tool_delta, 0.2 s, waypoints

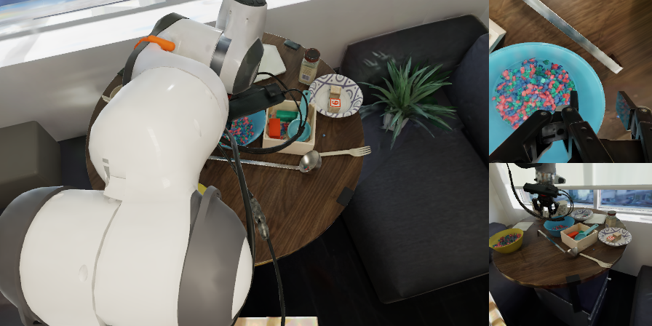R -63 749 472, -19 97 -14, -81 -24 -53, 43. Camera 861, 0 89 45, 100 0 0

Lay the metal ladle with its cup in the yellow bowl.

R529479497516503474501
